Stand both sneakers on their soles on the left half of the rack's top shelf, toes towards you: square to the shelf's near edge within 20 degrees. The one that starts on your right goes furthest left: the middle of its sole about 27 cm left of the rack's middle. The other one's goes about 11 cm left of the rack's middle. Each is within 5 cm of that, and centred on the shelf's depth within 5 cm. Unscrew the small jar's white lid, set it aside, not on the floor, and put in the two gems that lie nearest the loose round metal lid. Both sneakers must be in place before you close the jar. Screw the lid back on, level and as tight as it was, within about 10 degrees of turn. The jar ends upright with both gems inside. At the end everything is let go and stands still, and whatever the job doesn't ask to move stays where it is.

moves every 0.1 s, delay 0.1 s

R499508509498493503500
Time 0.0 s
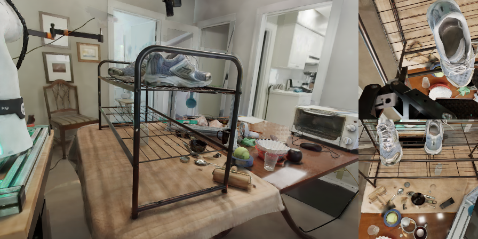C514 R493463396518598505476499597089e365397365

R498515519497486507500
R497524530495478511500
R497529537493473514500
R500524534494475513500
R502517528495479511500
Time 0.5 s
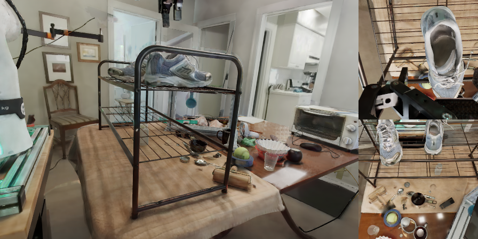C514 R491472405508600502454501589089e371396367

R502507517497487508500
R501500509499492505500
R500495505500496503500
R499493503501497503500
R498493503501498502500
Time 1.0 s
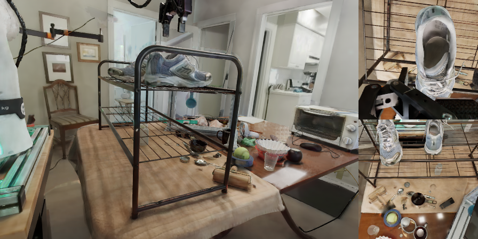C514 R492475409502600500445501584089e378395370

R498494503501498502500
R499496502
R499498502
hold
hold
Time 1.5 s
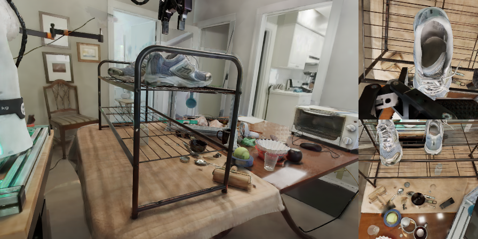C514 R492474410501600501444500583089e379395370

hold
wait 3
R500513500
R499526500
R499542500
R501554501
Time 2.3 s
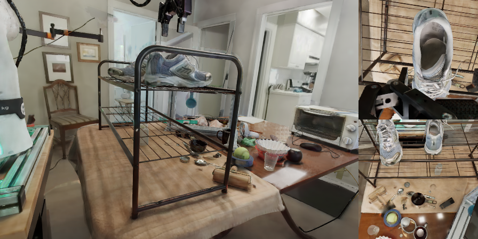C514 R491478410499600500444500583089e380395371

R501553501
R501548500
R501538499
R501531499
R501519498
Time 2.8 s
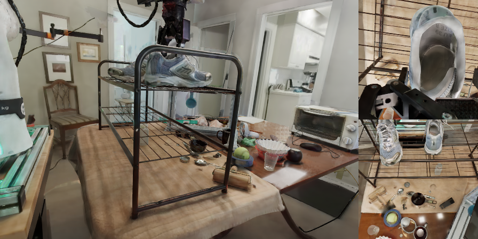C514 R491495410498600499444500583089e384395372

R501511498501501497500
R502505498501501497460
R502503498501501497460
R502503498501501497460
R502503498501501497460
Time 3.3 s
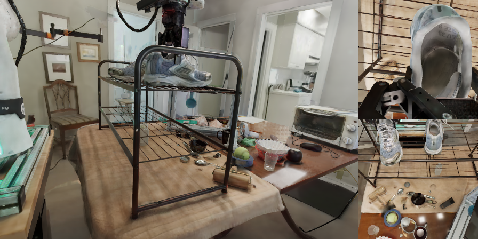C514 R491497410498600499444500583076e384395373

R502504498501501497460
R501504498501501498460
R501504498
R501504498
R501504498
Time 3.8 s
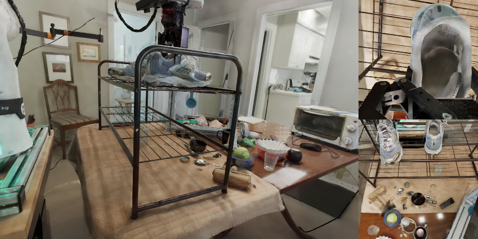C514 R491497410500600500444500583076e383395372

R501504498
R501504498
R501504498
R501504498
R501504498
R501504498
R501504498
R501504498
R501504498
R501490498
R501476498
R501450498
R500424499
R498405500
R496397501
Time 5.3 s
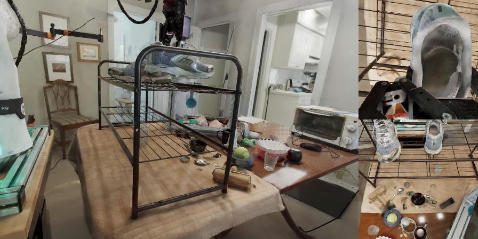C514 R493483410501600501444500583074e381395371

R486411521500484500490
R478428541499469501490
R467455565498452502490
R461475580498441502490
R459487586498435502490
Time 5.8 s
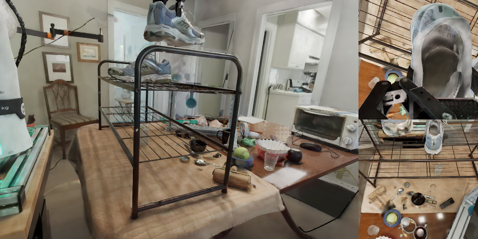C514 R485459426502600502416501554073e378395370

R459492586498433502490
R461493585498432502490
R462492584498432501490
R463491585498432501490
R463490586498431501490
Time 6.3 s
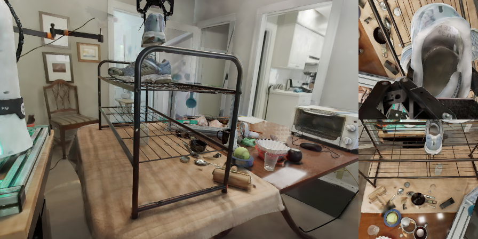C514 R468459463501600502408502461073e383396377

R463490587498431501490
R464490588498431502490
R464491588498432502490
R465491589497432502490
R465492589497431501490
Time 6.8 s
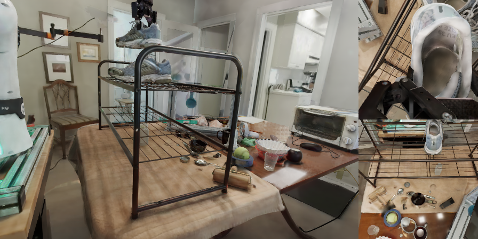C514 R454459493500600503464503407073e390398390

R466493589497430501490
R473509579497437500490
R479525569497445499490
R490549546497464499490
R499566528498480499490
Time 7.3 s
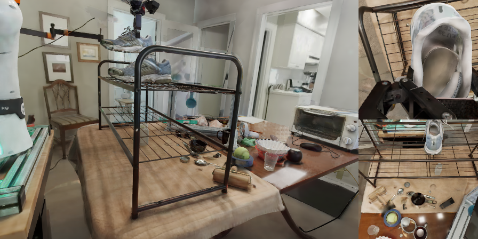C514 R440467521498600501539501408073e397405407

R505569514499491499490
R505567503499495498490
R504551498500497498490
R503537495500498498490
R504523495
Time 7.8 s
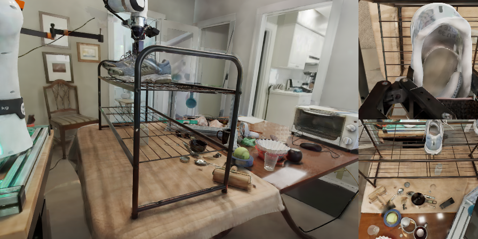C514 R440494526497600500545501411073e401409413

R504514495
R504505496
R504504496
R504504496
R504504496
R504504496
R504504496
R503504496
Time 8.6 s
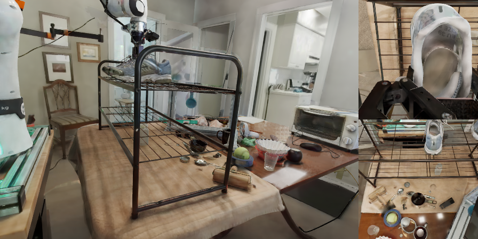C514 R440496525498600500545501411073e401409413

R503504496
R503504496
R503504496499499498516
R503504496499499498516
R503504496499499498516
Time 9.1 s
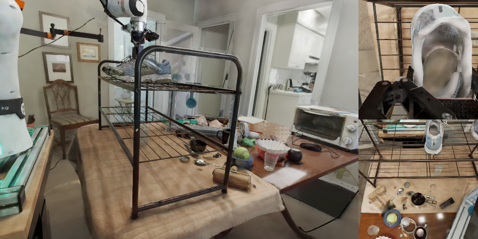C514 R440496525498600500545501411079e401409413

R503503496499499499510
R502499498
R501497500
R500497500
R500497500
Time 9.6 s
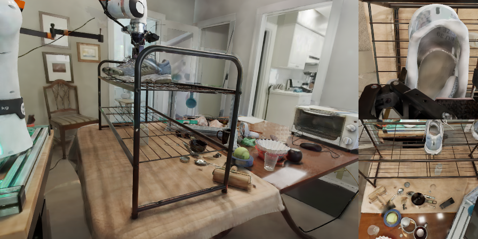C514 R441498524499600500546500411089e401409413

R500497500
R500497500
R500497500
R500484500
R500471500
R501448495
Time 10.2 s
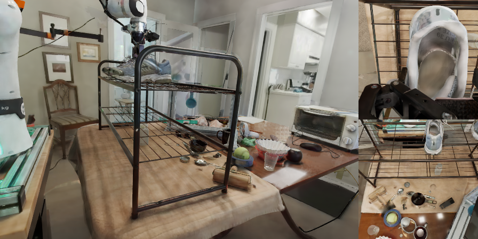C514 R441493525500600501546501411089e401407411

R502430491
R508438480499523501500
R513454471499546502500
R518476460500565503500
R521490454500575504500
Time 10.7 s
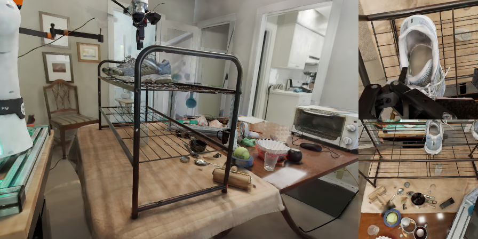C514 R447473518502600501515501401089e399404406

R522497448500579504500
R520499445500581504500
R519499444501581503500
R517499444501581503500
R517500445502582502500
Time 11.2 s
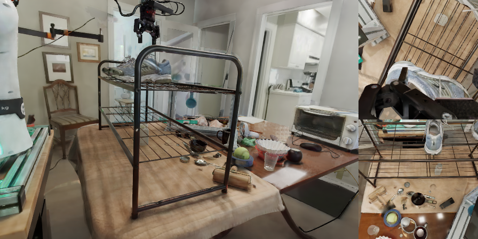C514 R461471497502600499418501442089e395400396

R518502447503582502500
R519505449503582502500
R520507450503582501500
R521508451503581501500
R521509453504580501500
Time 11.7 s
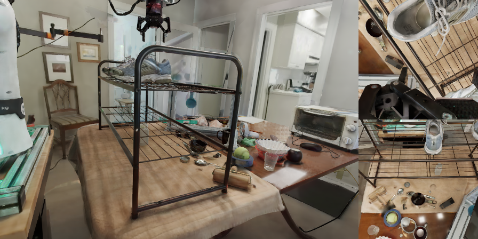C514 R470472478502600498405502530089e392398388

R518508459504573501500
R515507464504565501500
R509506474503551501500
R504505482503539501500
R500504492503525501500
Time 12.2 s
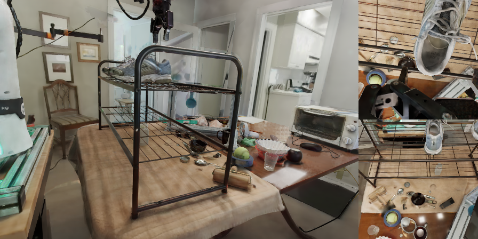C514 R478473463502600498453503588089e390396383

R497504498503515501500
R496503502503509501500
R496503503503506501500
R496503503503505501500
R496503503503505502500
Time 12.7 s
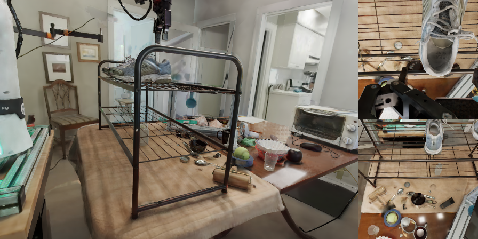C514 R478474462502600498460502591089e389396382

R496502502502504502500
R497501501
R498500501
R499500502
R499500502
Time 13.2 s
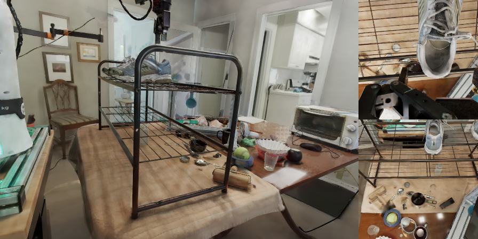C514 R477474462500600500463500593089e389396382

hold
hold
hold
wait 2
R498513502
R496526503500501500500
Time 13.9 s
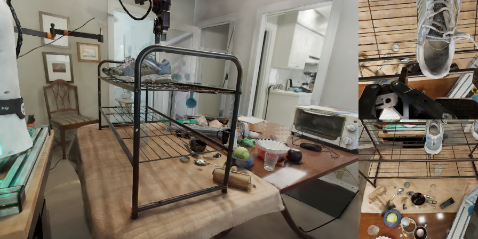C514 R477474463500600500463500593089e389396382

R495542503
R495552503
R496551503
R498546502
R499536502
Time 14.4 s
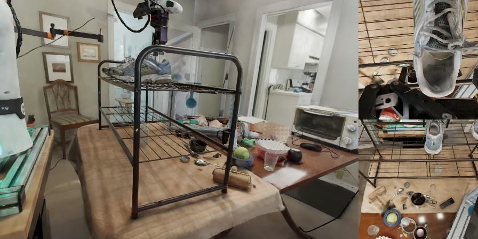C514 R475492463500600500464500593089e390396383

R500529502
R500517502
R501509502
R501503502500500500460
R501501502500500500460
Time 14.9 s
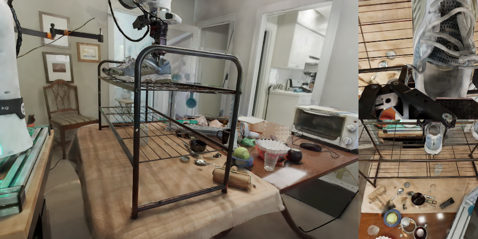C514 R475498463500600500464500593087e392397384

R501501502500500500460
R500502501499500500460
R500502501499500500460
R500502501499500500460
R500502501499500500460
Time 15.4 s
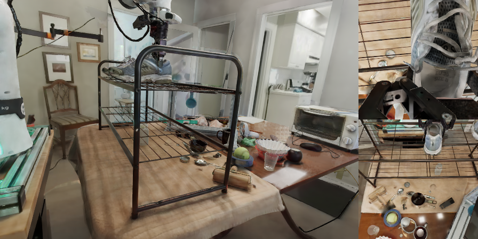C514 R475498463501600501464499593073e392397384

R500502501
R500502501
R500502501
R500502501
R500502501
R500502501
R500502501
R500502501
R500502501
R500502501
R500502501
R500502501
R500491501
R500479501
R495470516499499500490
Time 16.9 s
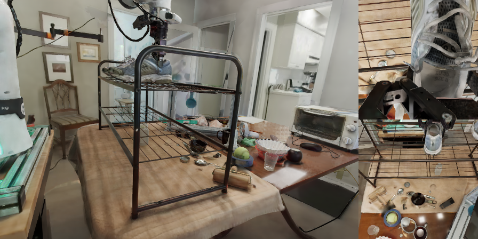C514 R475497465501600501464500593073e392397385

R491461529499497500490
R486466544499495500490
R483475555499494500490
R485494550499495501490
R490508542499496501490
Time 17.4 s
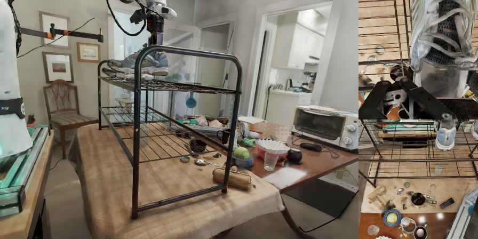C514 R468490480501600502460499592073e393398388

R498516524498498501490
R505517512
R509513505
R510508502
R509501500501499497490
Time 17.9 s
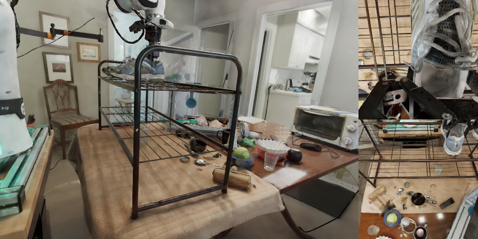C514 R466497486498600500459500591073e397400394

R508502500
R508501500
R508502500
R508502500
R508502500
R508502500
R508502500
R508502500501499497516
R508502500501499497516
R508502500501499497516
R508501499500499498511
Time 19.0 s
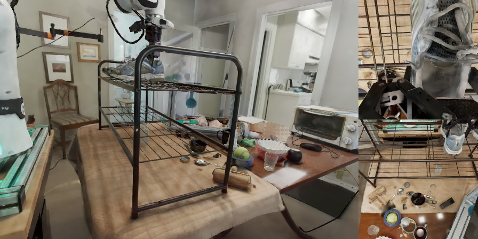C514 R466498487499600501459499591088e397400394

R506499497
R504497497
R503496497
R501496498
R500496499
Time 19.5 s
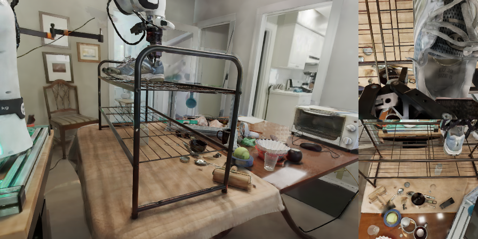C514 R468499486500600500459500591089e397400394

R499496500
R499497500
R499498499
R499485498
R499472498
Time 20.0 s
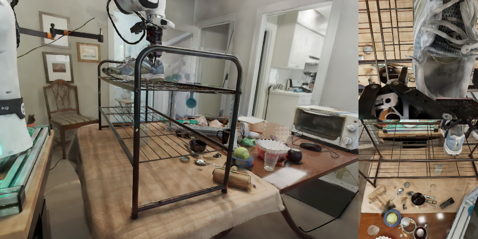C514 R468497486501600501458500591089e396399393

R496449496
R493432494
R476440483496493496500
R460454473492487491500
R446474463489482488500
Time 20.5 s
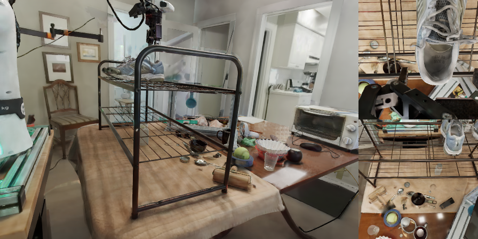C514 R465477484505600499454504589089e390398388

R437486456487480487500
R436499450486479486500
R438506446486478486500
R441518445485476488500
R444527444484475489500
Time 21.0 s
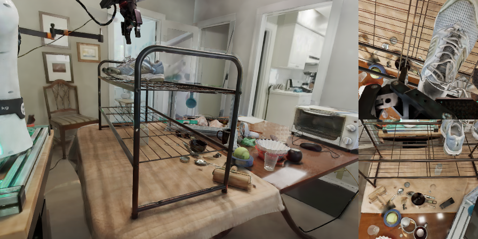C514 R443473471524596486435526571089e375396373

R450537446484475492500
R455543448483475493500
R461549452484475496500
R465553456484475498500
R468557460484475500500
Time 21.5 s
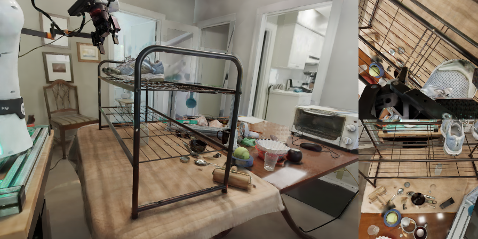C514 R423490452537590475418544537089e365398360

R470559463484475502500
R472560467483474503500
R474560470483474504500
R477558474483474505500
R478557478483475506500
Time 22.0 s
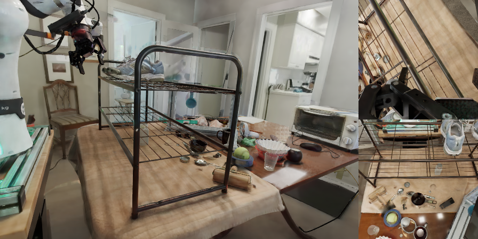C514 R413509441541586468410544503089e365398358

R479558481482474507500
R479559483481474509500
R479564486479472511500
R480568488477471512500
R481573493476469513500
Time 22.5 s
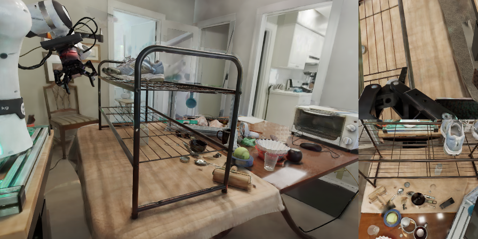C514 R406530434545582463412531463089e371397371

R482578497475469515500
R486580504475469514500
R490580511475469513500
R499577520477469508500
R506575525479470504500
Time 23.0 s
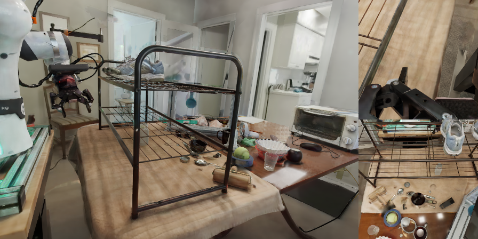C514 R405554435554575461436506423089e382402402

R517568529482472498500
R525560531485474492500
R531548534489477488500
R533540535493479485500
R533530534497483484500
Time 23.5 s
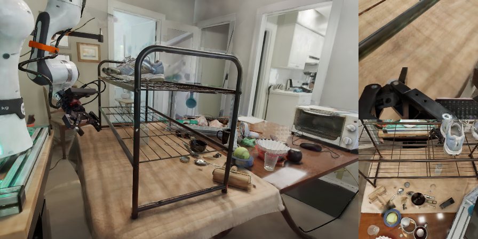C514 R416573446572563472468494405089e390418429

R533524532499485484500
R529518529501488485500
R527515526502490487500
R522512521503492489500
R518510518503493490500
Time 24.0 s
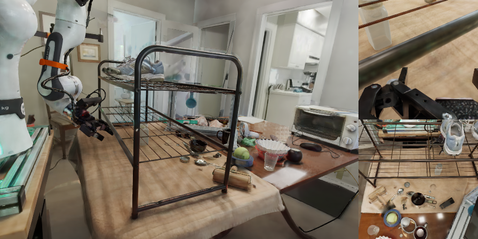C514 R429577457587548486486497401089e389430440

R510509510502496494500
R503508504502499497500
R498507500
R497505498
R497505497
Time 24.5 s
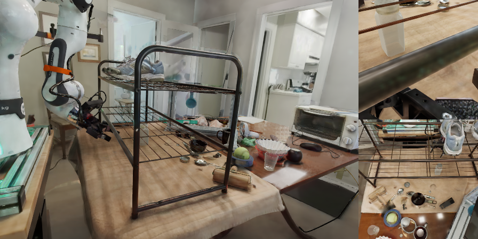C514 R432578461590543490490498401089e388434443

R496505496
R497505496
R497504497
R498502499
hold
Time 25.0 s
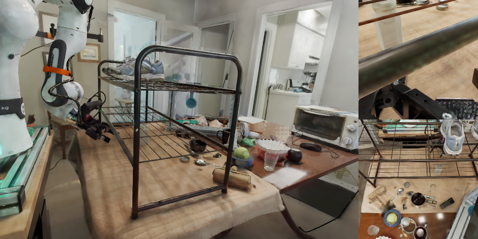C514 R432580460590543490489500401089e388435443

hold
hold
hold
hold
hold
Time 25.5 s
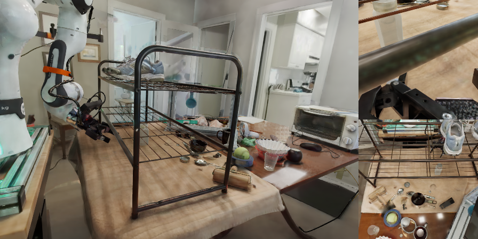C514 R432580460590543490489500401089e388435444

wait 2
R508500504500496498500
R515500510500492496500
R522501515500488494500
R526502516500486493500
R528502517500485493500
R528502518500485493500
